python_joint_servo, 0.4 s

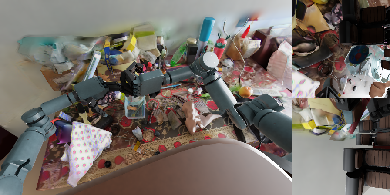R joints 148 -71 -113 -71 -64 -78 19, 507 -110 248, 99 12 8, 14 -91 -39, 10, tips -72 -83 98, -71 -105 108, -46 -109 102, -14 -82 61, 5 -92 54. L joints -128 -103 -101 37 -78 -73 -76, 475 -5 129, -14 -12 -98, 58 -82 2, 118, tips -78 57 118, -105 187 105, -83 204 99, -12 82 61, 8 92 53. Torso joints 78. Base. Head -22 49. Camera 58 -22 627, 61 -23 -76, -35 -94 0
right.servo_j([2.585, -1.245, -1.971, -1.235, -1.111, -1.354, 0.325])
right.gripper.move(0.010)
right.move_thumb(-0.072, -0.083, 0.098)
right.move_index(-0.071, -0.105, 0.108)
right.move_middle(-0.046, -0.109, 0.102)
right.move_ring(-0.014, -0.082, 0.061)
right.move_little(0.005, -0.092, 0.054)
left.servo_j([-2.233, -1.799, -1.762, 0.641, -1.362, -1.267, -1.321])
left.gripper.move(0.118)
left.move_thumb(-0.078, 0.057, 0.118)
left.move_index(-0.105, 0.187, 0.105)
left.move_middle(-0.083, 0.204, 0.099)
left.move_ring(-0.012, 0.082, 0.061)
left.move_little(0.008, 0.092, 0.053)
torso.move(0.078)
base.move(0.000, 0.000, 0.000)
head.move(-0.383, 0.854)

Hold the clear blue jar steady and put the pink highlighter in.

right.servo_j([2.659, -1.215, -1.989, -1.187, -1.144, -1.568, 0.317])
right.gripper.move(0.008)
right.move_middle(-0.046, -0.108, 0.102)
right.move_ring(-0.014, -0.081, 0.061)
left.gripper.move(0.116)
left.move_index(-0.105, 0.186, 0.106)
left.move_middle(-0.082, 0.203, 0.099)
head.move(-0.381, 0.854)
